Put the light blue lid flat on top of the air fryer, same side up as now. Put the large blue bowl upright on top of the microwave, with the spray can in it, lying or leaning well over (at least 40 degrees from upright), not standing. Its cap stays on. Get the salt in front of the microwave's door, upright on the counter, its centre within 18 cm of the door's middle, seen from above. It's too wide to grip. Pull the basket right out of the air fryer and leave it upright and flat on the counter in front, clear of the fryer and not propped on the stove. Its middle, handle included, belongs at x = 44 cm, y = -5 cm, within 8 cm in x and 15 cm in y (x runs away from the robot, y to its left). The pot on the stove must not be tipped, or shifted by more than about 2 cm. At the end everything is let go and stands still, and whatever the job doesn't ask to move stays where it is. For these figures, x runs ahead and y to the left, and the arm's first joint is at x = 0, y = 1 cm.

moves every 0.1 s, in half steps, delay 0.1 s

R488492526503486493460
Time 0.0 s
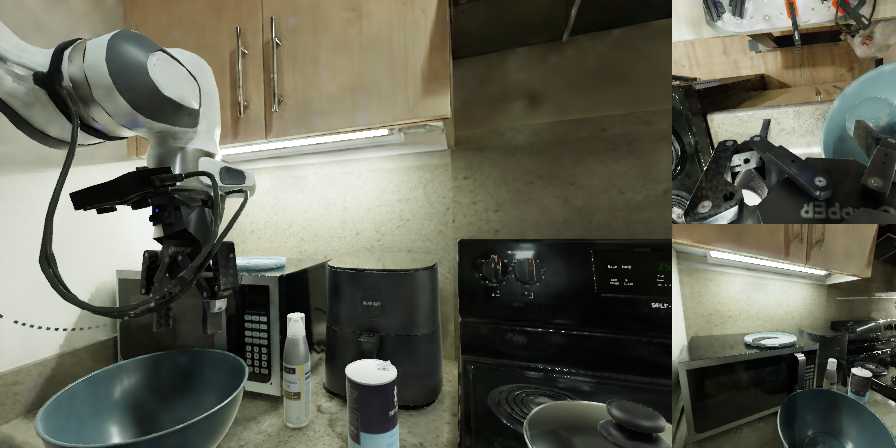C500 R457537342505599486413511548088e423445238

R475484553506470489460
R476484551506472489460
R472480564505464485460
R474478573505458483467
R482482562504466487476
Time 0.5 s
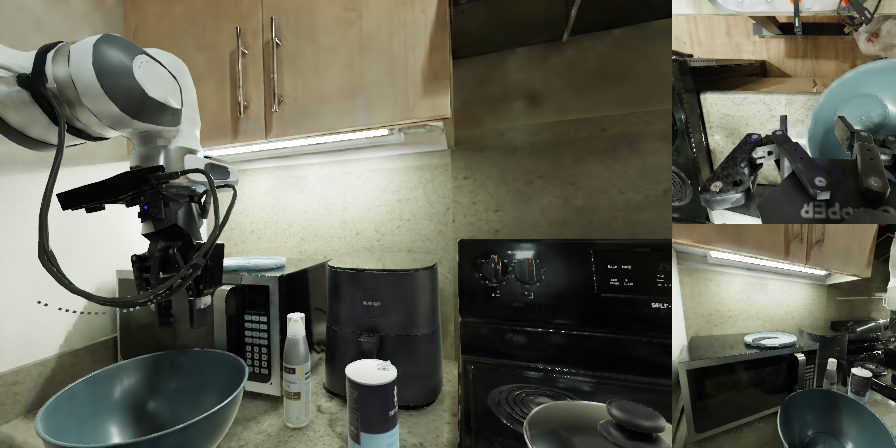C500 R452535349512599491408514536051e424444239

R477480569505464485486
R475478577505458483500
R480480562504466487500
R474478570505462485500
R473476578505458485500
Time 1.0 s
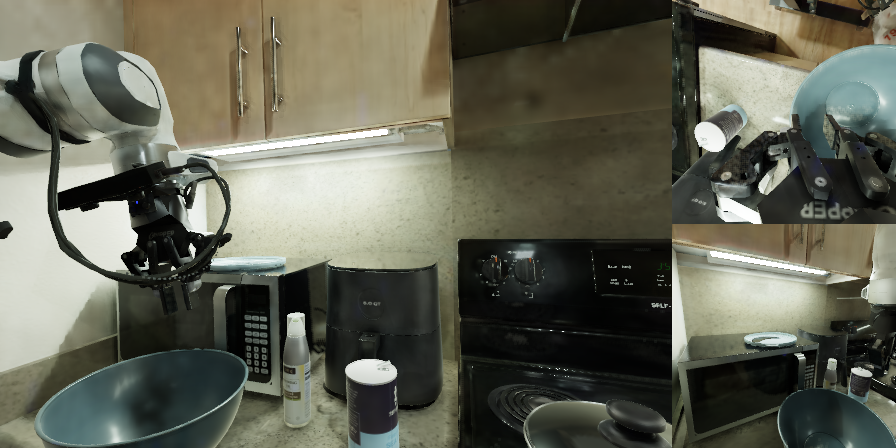C500 R447532360522598498404522516031e425442244

R478480563506466487500
R473480568505462485500
R473476576505458483500
R478480563504466487500
R472478570504464487500
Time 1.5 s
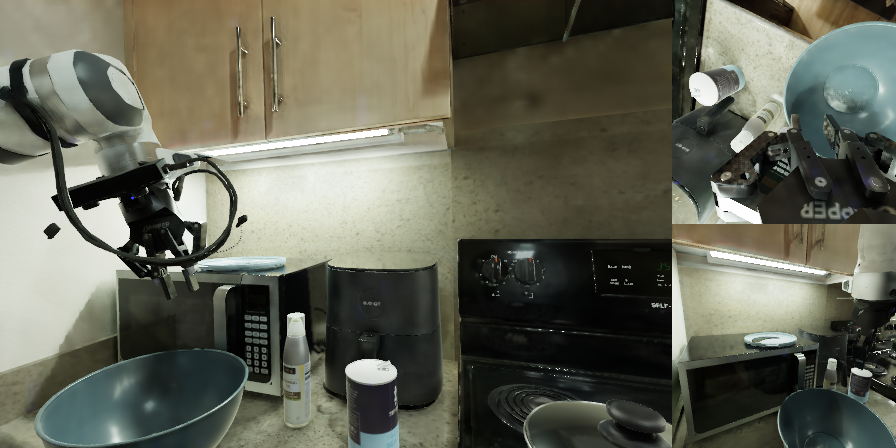C500 R442528372530595509405531495031e426441248

R469476578505458485500
R477482565506466487500
R472480570505462485500
R469478578505458483500
R474480563504466487500
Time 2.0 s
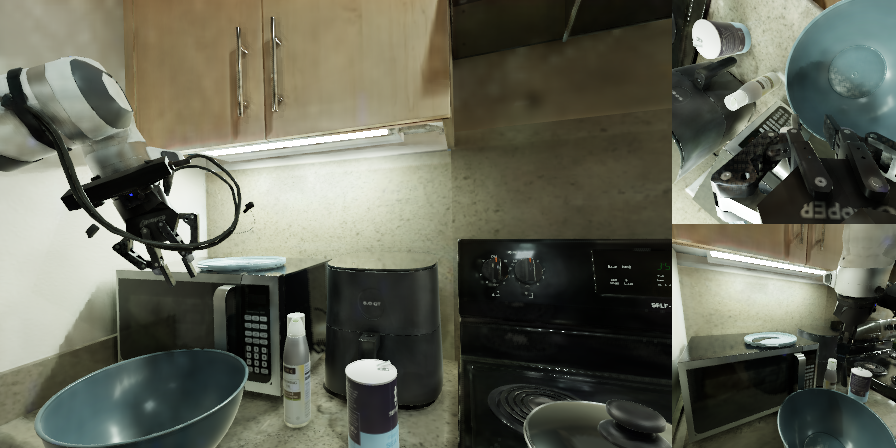C500 R437525383535591520411539477031e427439253

R470480570505462485500
R467476579505458483500
R472480564504466487500
R470480570504464487500
R465476579505458485500
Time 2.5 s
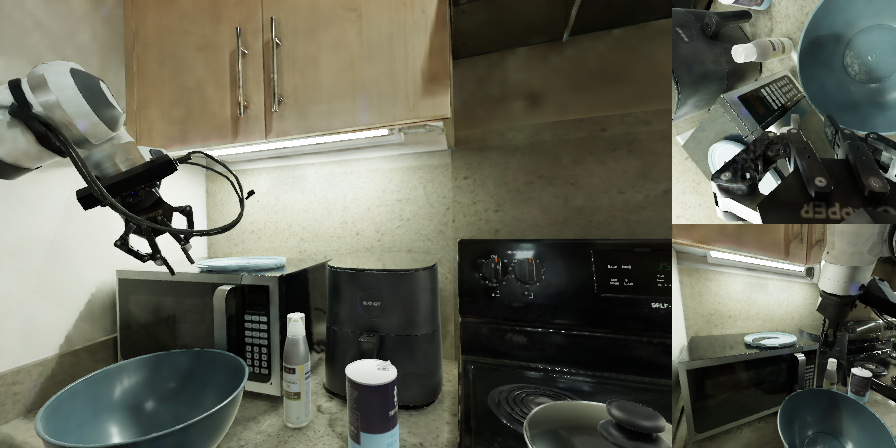C500 R432522394538587531422548460031e427438259

R473480566506466487500
R468480571505462485500
R465476577507458483500
R472480564505466485500
R471480566504466487500
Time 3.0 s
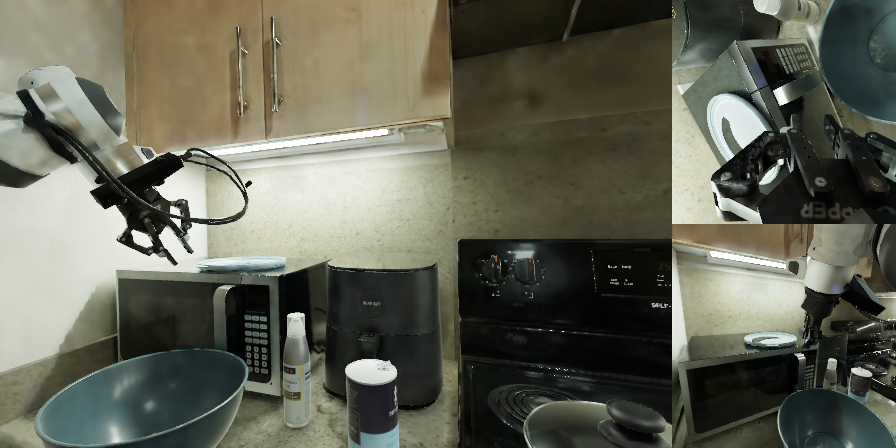C500 R427518405537583542436556448031e428438264

R473480566504466487500
R473480566504466487500
R480486550504474489500
R484488545503478491500
R485488541503480491500
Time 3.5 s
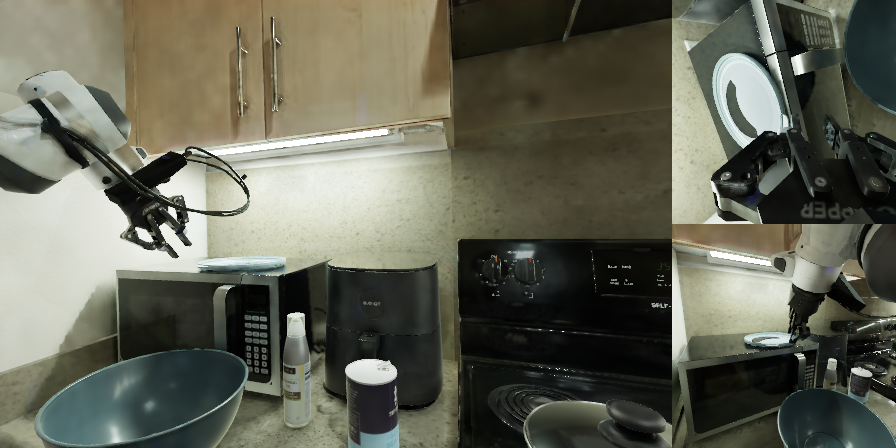C500 R422516415534579552450562439031e429438270

R486486539503480491500
R488486537503482491500
R490488534503484493500
R489488532503486493500
R491488530503486493500
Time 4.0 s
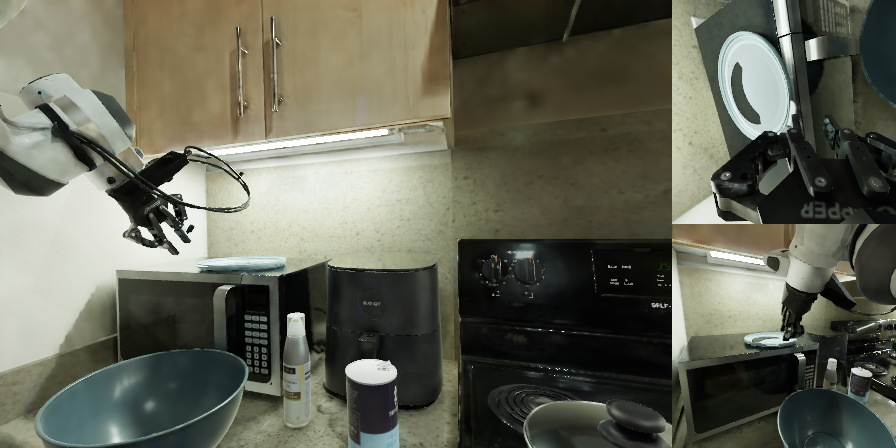C500 R419514420532576556459565435031e430438273

R491490530503486493500
R494490525503488495500
R496492521501490496500
R499492516501494496500
R500492514502494498500
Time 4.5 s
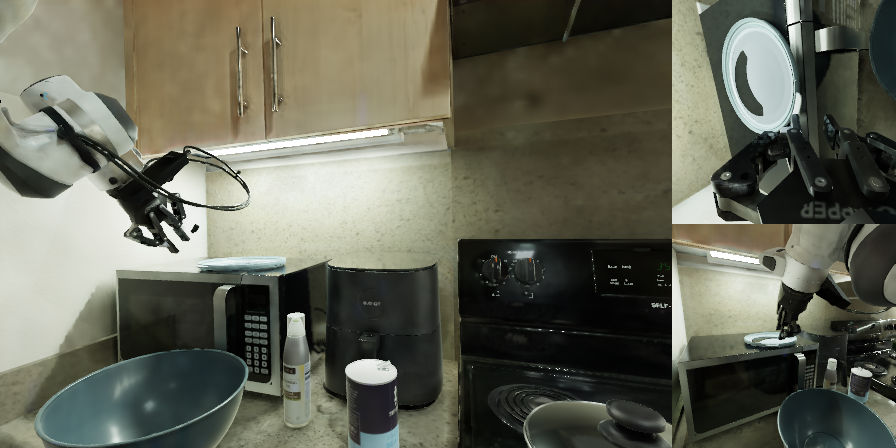C500 R418514422531575558464566434031e430438275

R502494512
R502494512
R502496510
R501498508
R501498504
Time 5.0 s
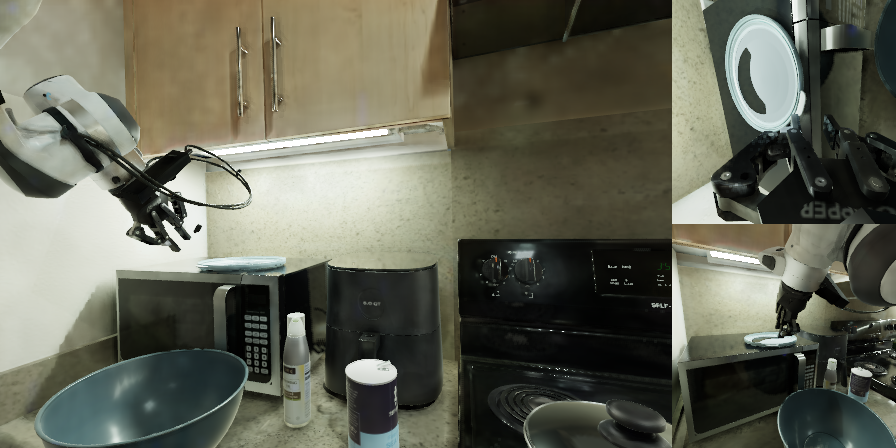C500 R418513424530575559466567434031e431438275

R500500502
hold
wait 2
R519512505500494500500
R539524512500486500500
R558536516500478500500
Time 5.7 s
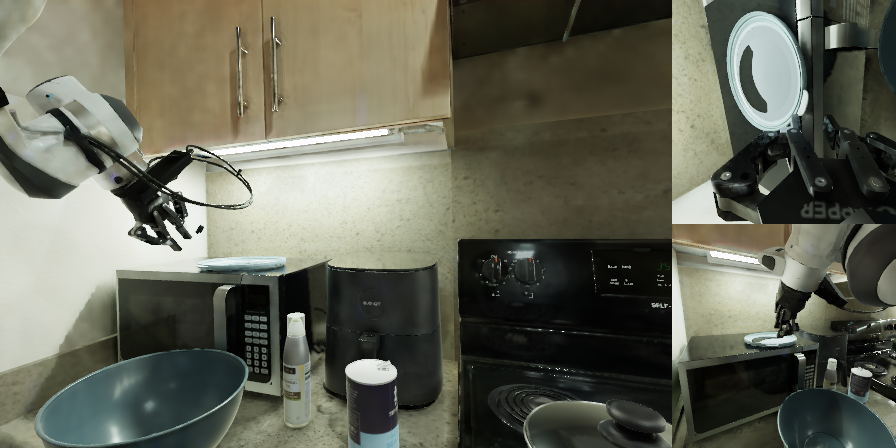C500 R418513425529574560468567433031e431438276

R570546516498476500500
R569548514498474500500
R561546510498476500500
R539536503498482502500
R525532506498488502500
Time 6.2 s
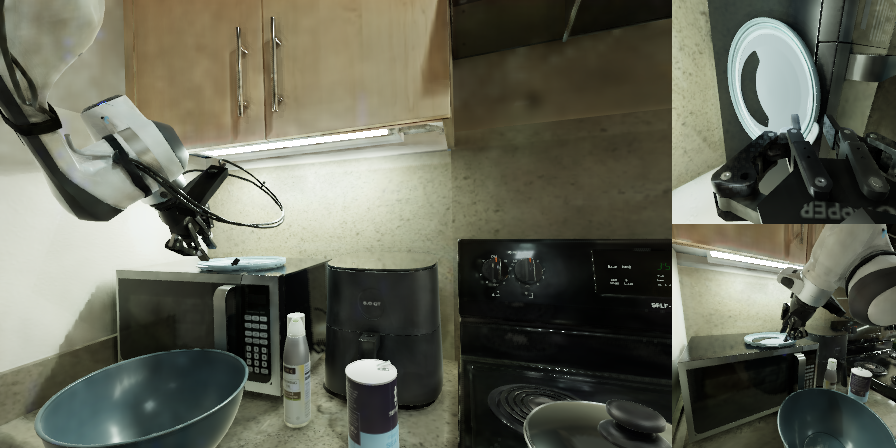C500 R431520430520574564480567429031e434438280

R516528507498492502500
R509522505
R508522509
R506520513
R507516515
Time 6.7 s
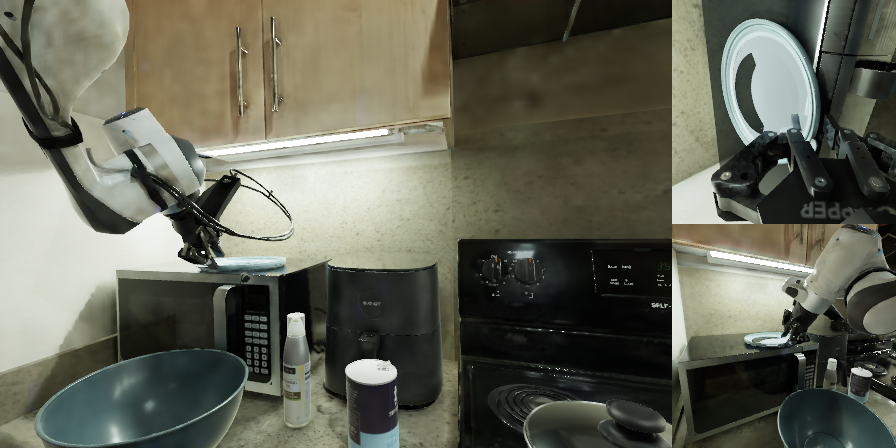C500 R434524432517574565483567428031e436439284

R504518513
R504518510
R501514506
R501514504501504504490
R500518500501504506490
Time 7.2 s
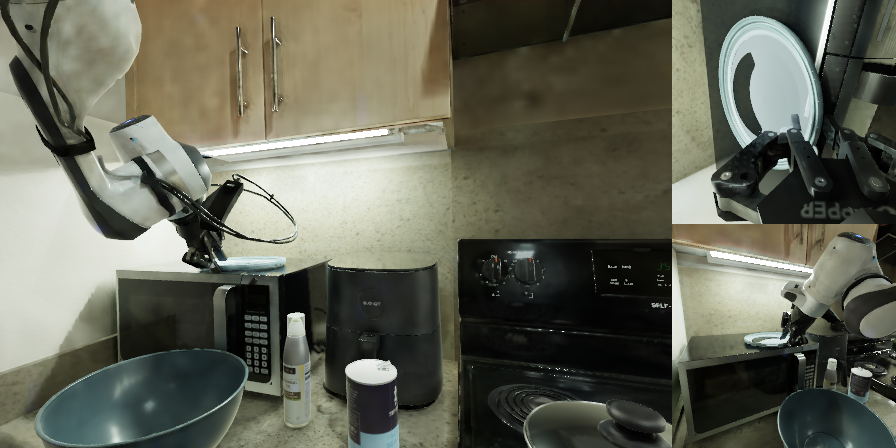C500 R434526434516574565485567427031e437439287

R500520500501506506483
R502516500501506506490
R502516498499506504480
R500510498501504504488
R500510498501504504490
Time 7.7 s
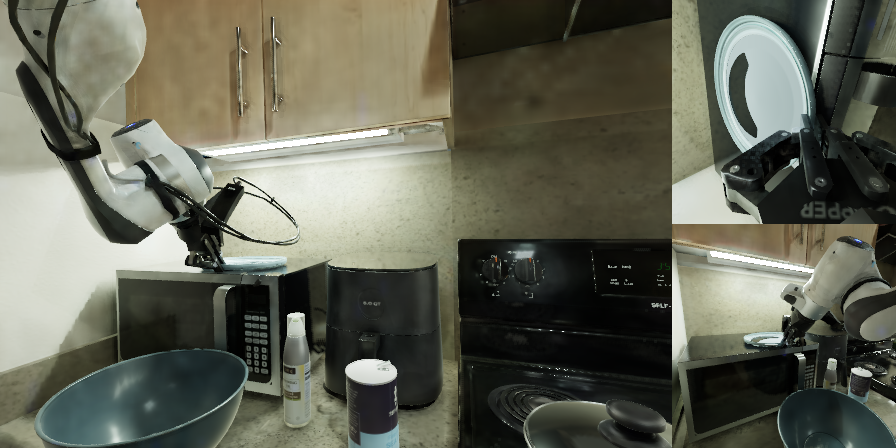C500 R435528434516574565485567427010e438439288

R499510496501504504490
R499510496499504504490
R499510496
R499510496
R499510496
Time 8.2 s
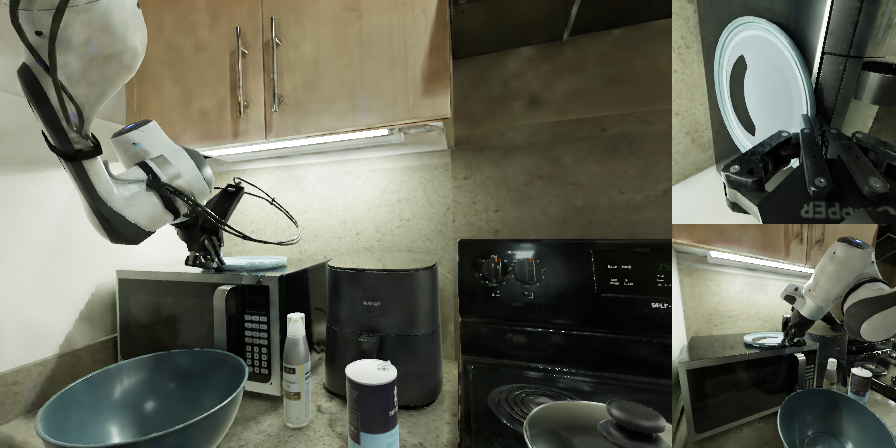C500 R435528434516574565484567428010e438439288

R499510496
R499510496
R499510496
R499510496
R499510496
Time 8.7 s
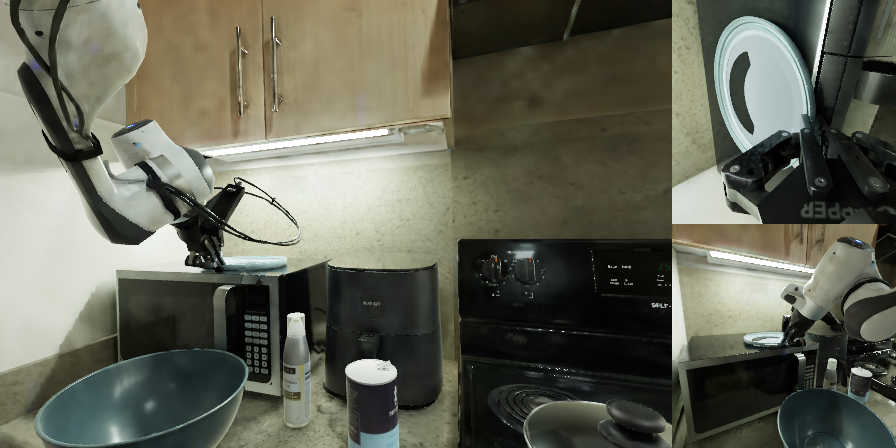C500 R435528434516574565483567428010e438439288

R499510496
R499510496
R499510496
R499510496
R499510496
R499510496
R499510496
R499510496
R499510496
R499486496
R499462496
R499438496
R501416494
R501420494501498492490
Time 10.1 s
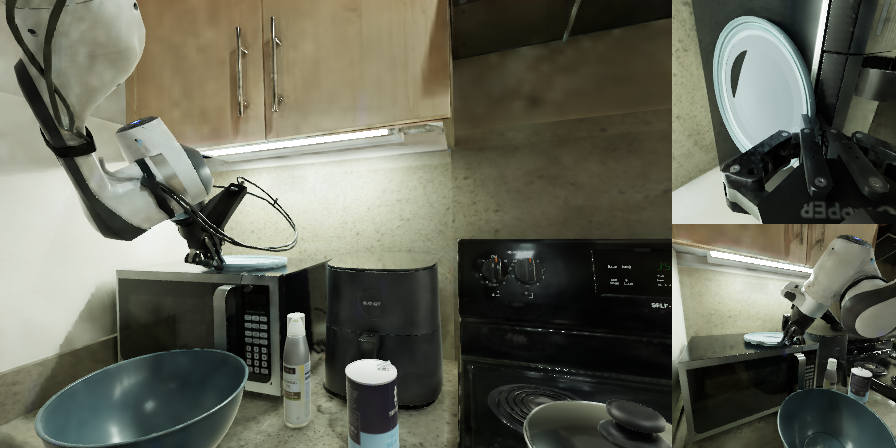C500 R434527434514575564480566428010e438439288

R501428496503498491490
R503442495503498491490
R505452495503498491490
R506454497503496491490
R504454497503496491490
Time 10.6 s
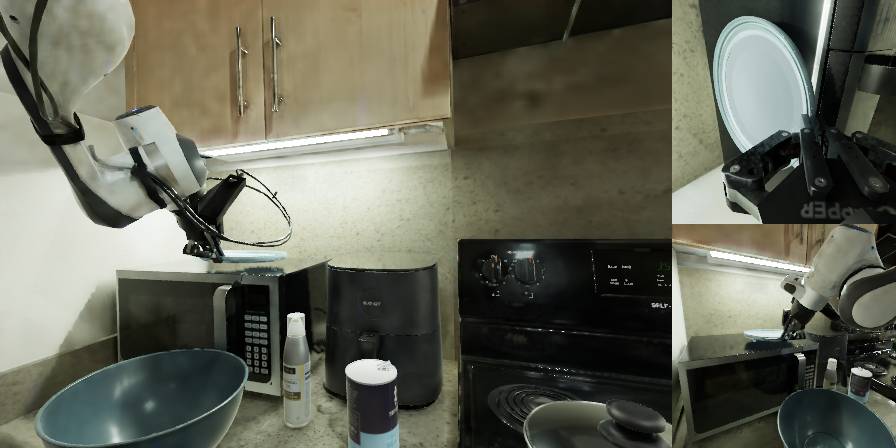C500 R434522434514576564479565427010e437439285

R504458497503498491490
R501470496
R500486498
hold
R498506502
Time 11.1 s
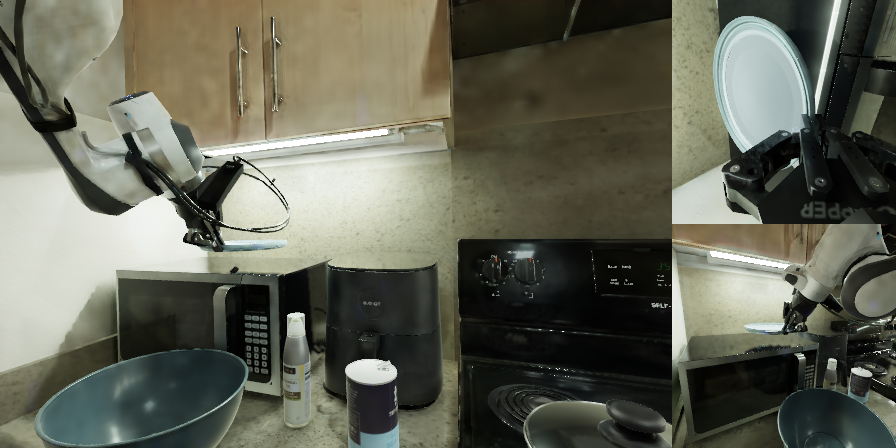C500 R435516433517574565482567428010e436438282

R498508502
R498508502
R498508502
R500506502
R502504502
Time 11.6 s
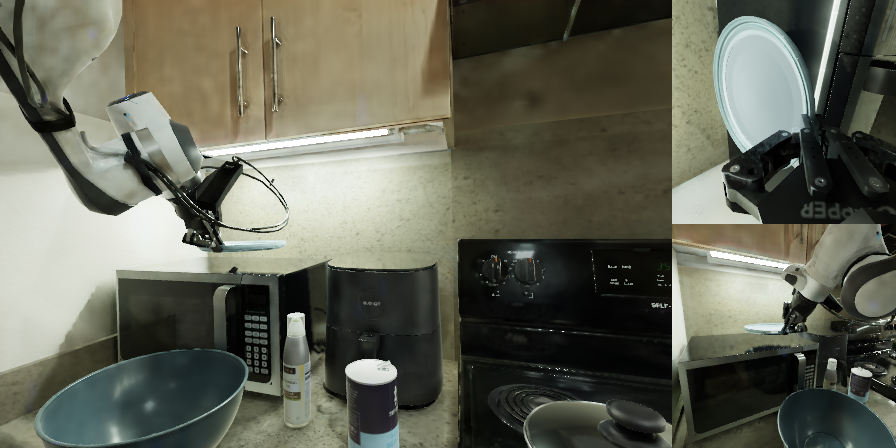C500 R434516433517574565482567428010e436438282

R502502502
R502500502
hold
hold
hold
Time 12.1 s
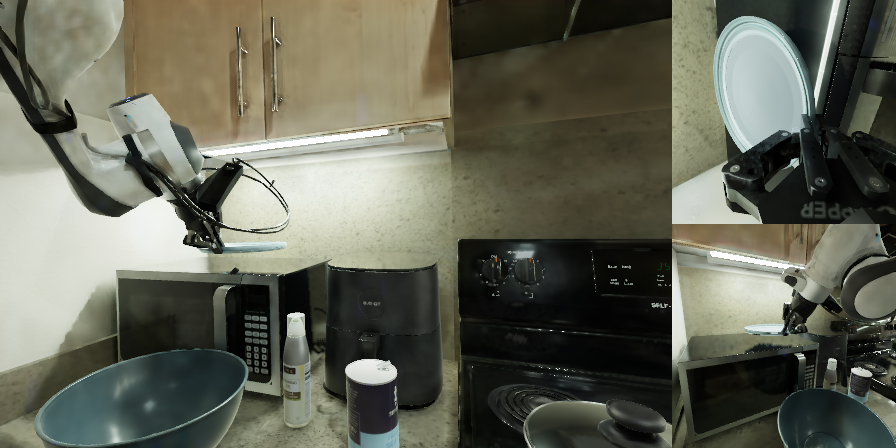C500 R435517433517575564483567427010e436438282

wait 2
R528498499
R558498494
R583498490
R571498488
R572498483
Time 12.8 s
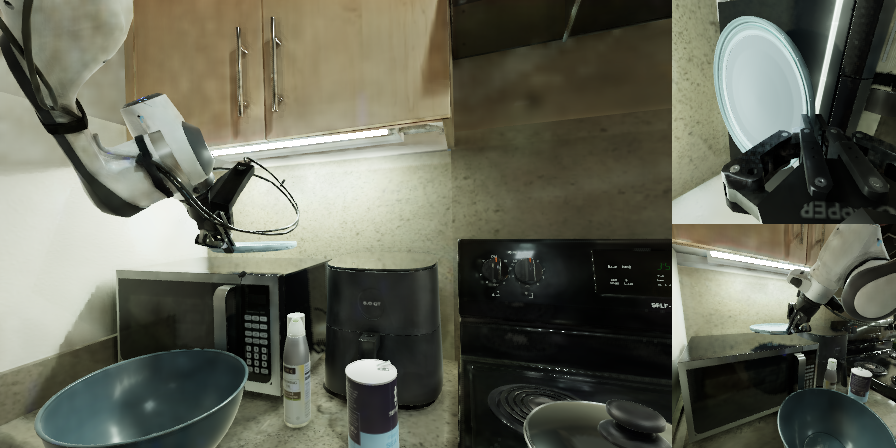C500 R443517434518574565481567428010e437438282

R574496479
R583496477
R565496479
R565496477
R565496477502494502490
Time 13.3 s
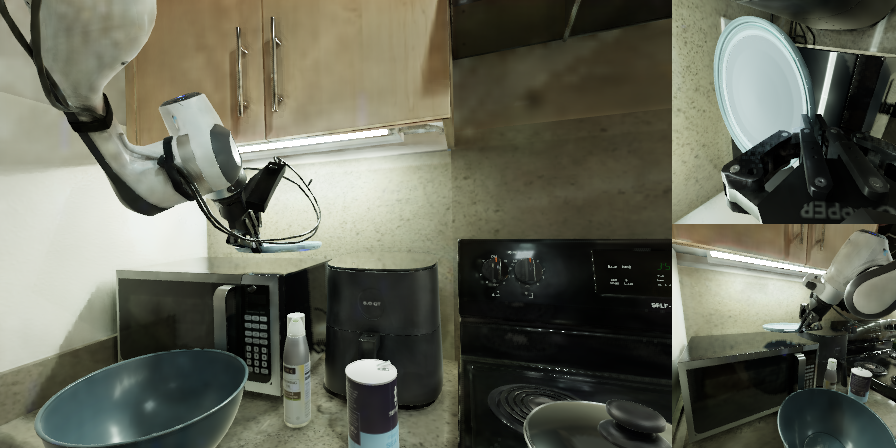C500 R458517432518574564481567428010e439438282

R575494475502494502490
R559494478
R559496478
R561496479
R573496477504494499490
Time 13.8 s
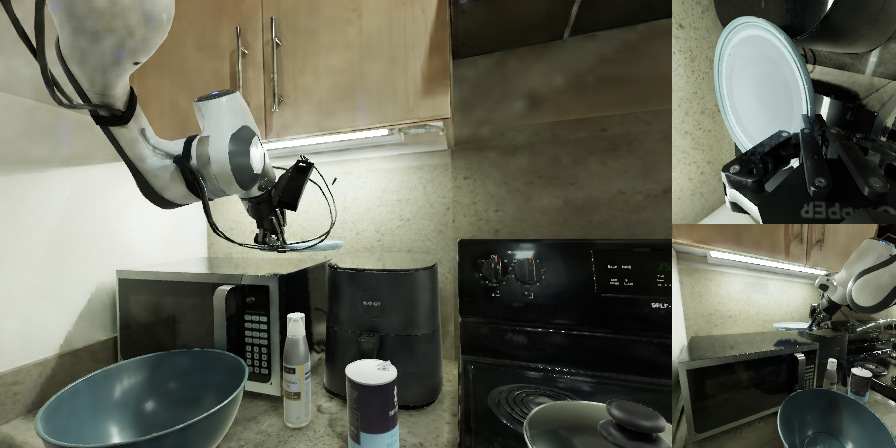C500 R473517430518574565481567428010e441438281

R558496482
R560498482
R562500483
R574500483
R557500490
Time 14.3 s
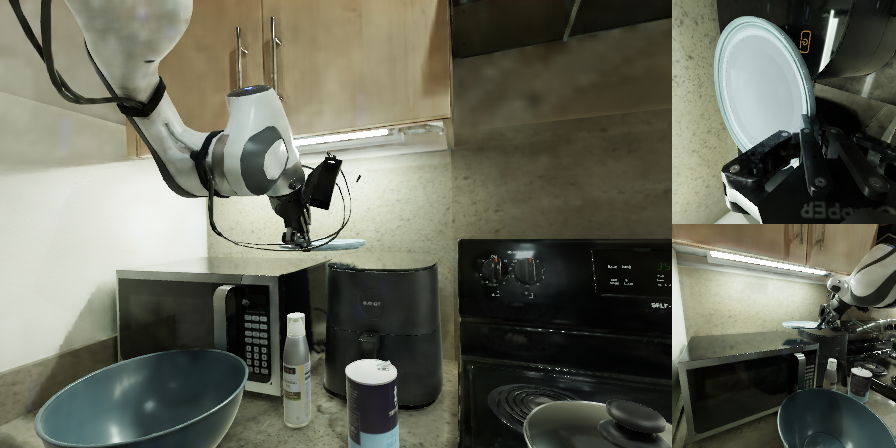C500 R487516426518574565481568429010e443438281

R562498493
R564498497
R577500499
R561502502
R561502502500496500490
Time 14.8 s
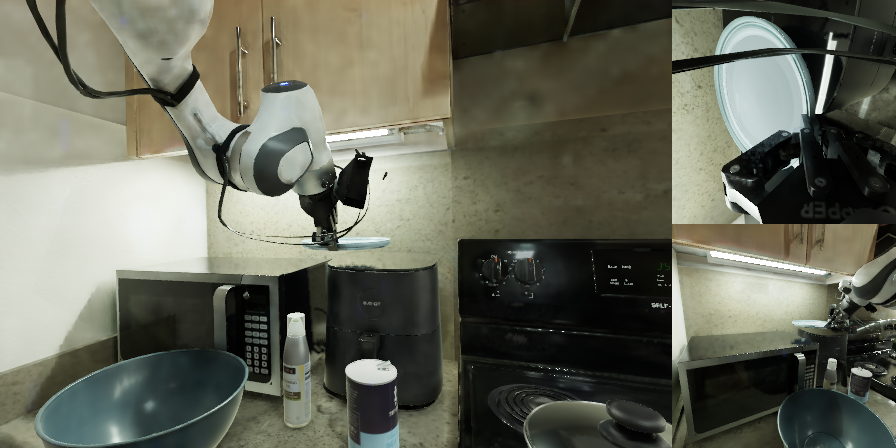C500 R502516423519572566481569430010e445438282

R563502503
R569502502500494502490
R557502502500494502490
R550508506500492502490
R538512508498492502490
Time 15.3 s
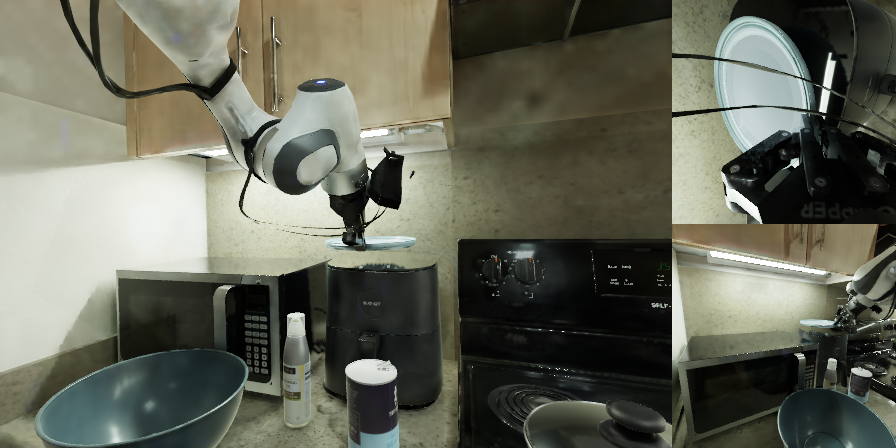C500 R516516421520572567481570431010e447439285

R534516508498492502490
R530514509500494502490
R524512508500494502490
R516508507500494500490
R508510509500494502490
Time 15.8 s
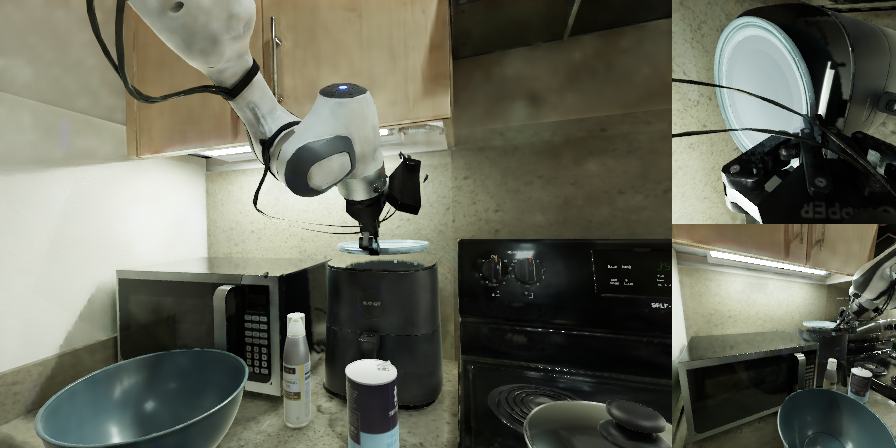C500 R523519420519572567481569431010e448440288

R501512508500494502490
R499516508500494502490
R499518506500494502490
R499518508500494502490
R499512508500494500490
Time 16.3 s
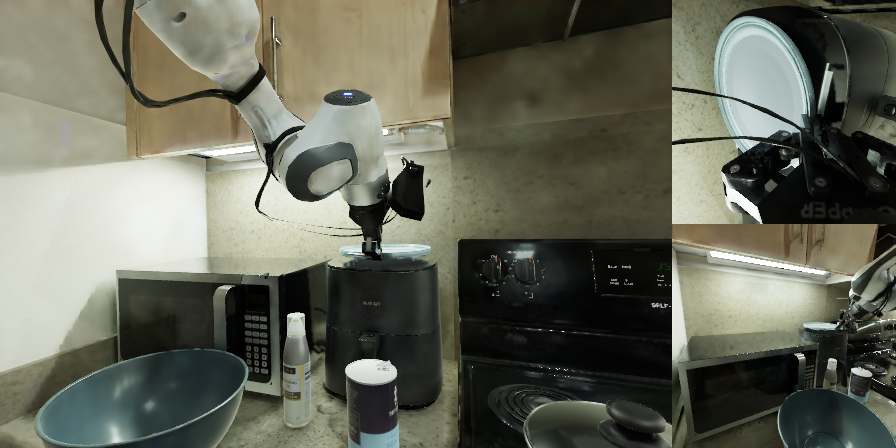C500 R524521420519572567481569430010e449441290

R499506508
R497502509
R497502507
R497502507
R497500507
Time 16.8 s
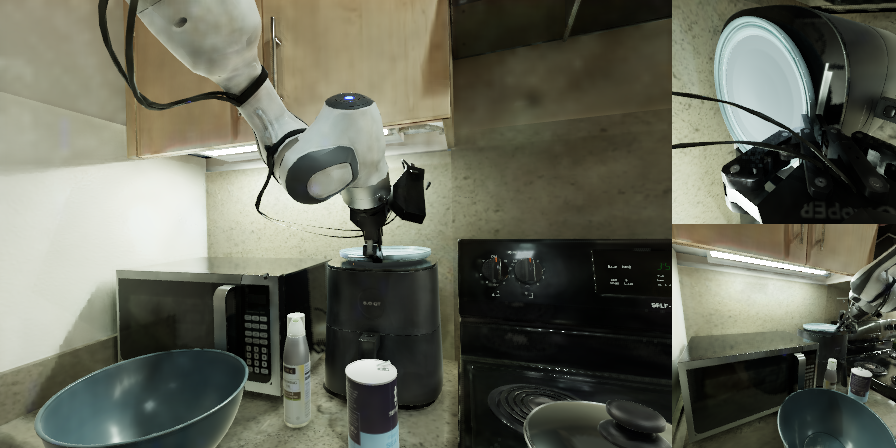C500 R524523420518572567482569430010e449441291

R497500507
R497500505
hold
hold
hold
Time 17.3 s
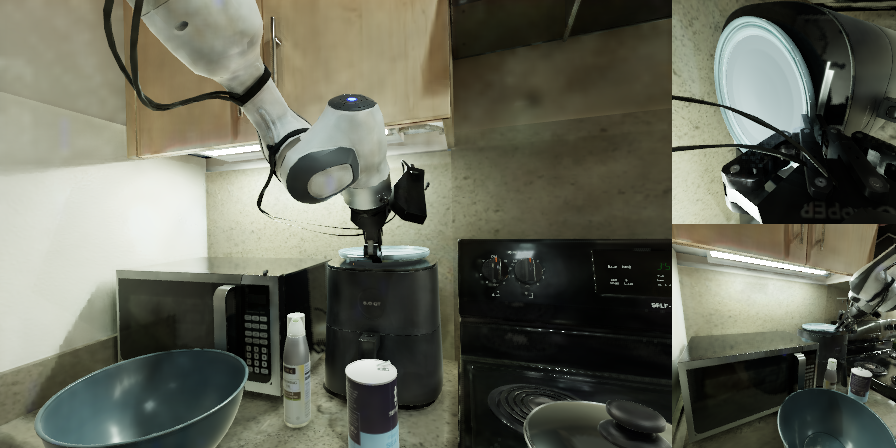C500 R524523421517572567483569430010e449441292

hold
hold
R498498498500500502514
R498494498500500502510
R498492498500500500522
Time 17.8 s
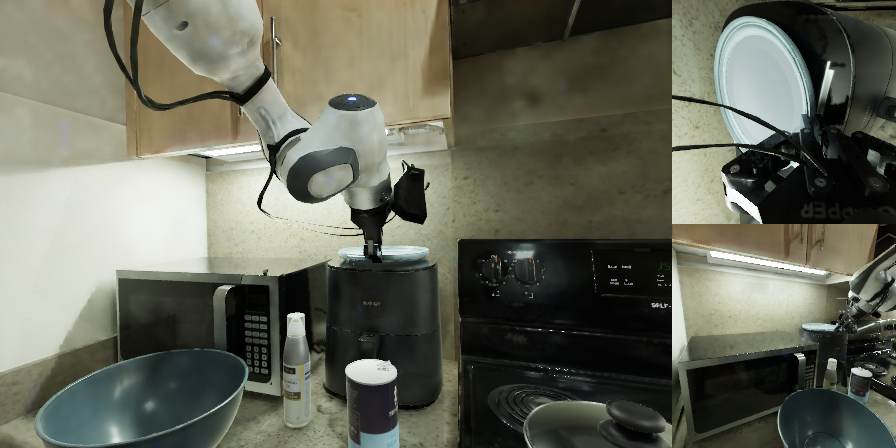C500 R524522421517572567483569430014e449441292

R498490498500500500514
R497492496500500500511
R497496494
R497498494
R497498492
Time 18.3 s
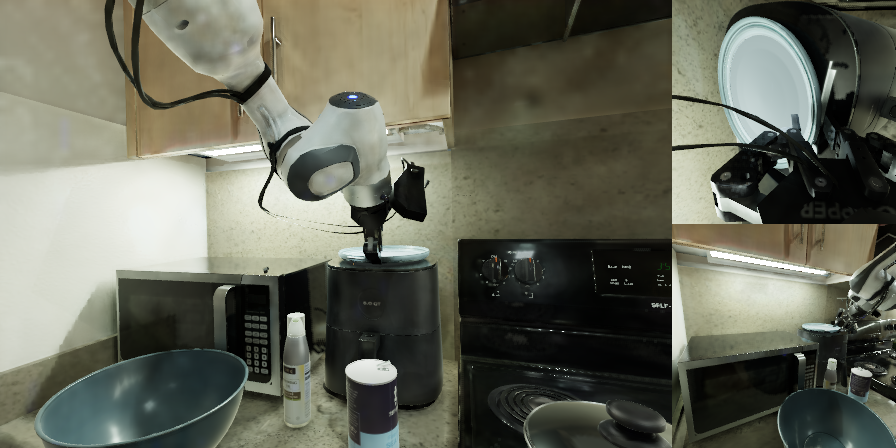C500 R524521422517572568483570430032e449441292

R497498492
R497498492
R497500492
R497500492
R497502492
R497502494
R497502494
hold
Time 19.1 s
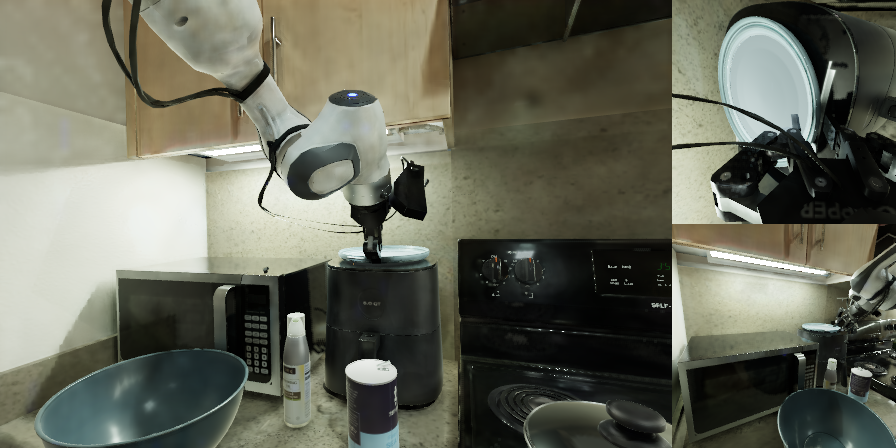C500 R524521421517572567484570430032e449441291

hold
hold
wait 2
R493468469
R482434434500502502500
R468440410500510512540
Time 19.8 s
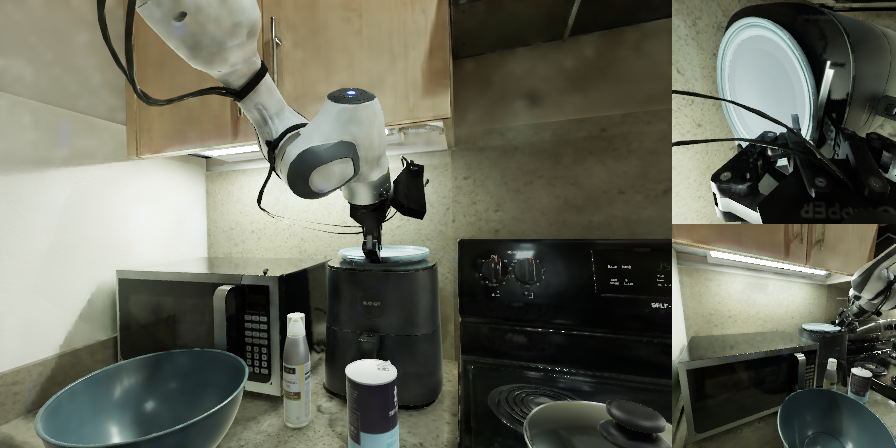C500 R524520420517572567483569430032e448440288

R454458396502516522540
R451482405502516524540
R448520422501520528540
R449546438502524532534
R460550456501520526525
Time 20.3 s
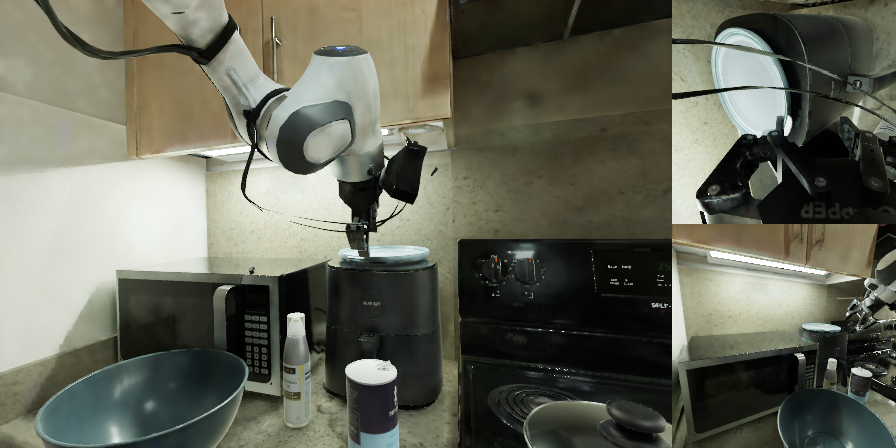C500 R517515404514574565467566433067e446437271

R463556462501524528516
R464558466503528530507
R471546473504524526500
R471550475504526526500
R469554475505530530500
